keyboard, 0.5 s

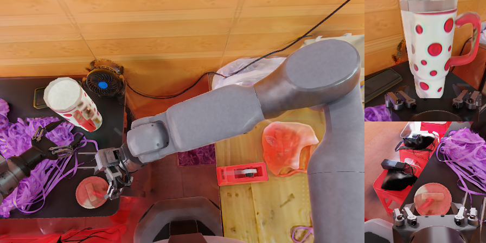R -244 727 42, -60 75 -29, -43 0 90, 74. L -347 720 221, 48 46 74, 84 0 -54, 89. Camera 796, 1 95 32, 100 -1 0

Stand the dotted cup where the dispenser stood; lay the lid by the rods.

R> d18 r23 w9 L> a18 r17 s27
